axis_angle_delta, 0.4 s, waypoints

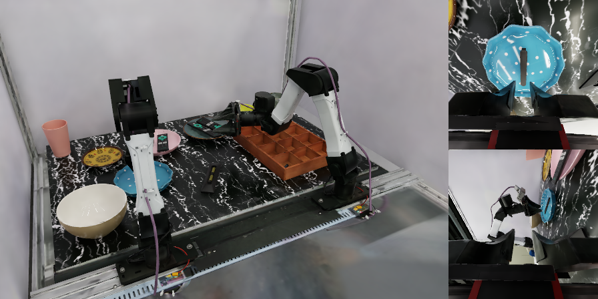R 377 -36 157, 35 94 0, 1 0 -100, 39. L 357 249 60, 25 -10 -96, -37 -93 0, 31. Camera -633 421 705, 78 -37 -51, -44 -90 0

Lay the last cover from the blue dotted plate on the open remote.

right position: 0.0 0.0 -0.1; rotation: -0.65 0.76 -0.01 0.3; gripper: 4.0
left position: -0.2 0.0 -3.7; rotation: -0.95 -0.10 -0.30 0.3; gripper: 3.1
